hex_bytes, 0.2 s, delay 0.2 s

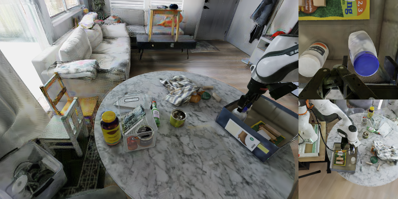R 493 466 525, 0 100 0, -87 0 -49, 62. Camera 601, 3 63 77, 100 -5 0

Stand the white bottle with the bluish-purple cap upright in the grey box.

7FF7FF6327FA80D7FE115
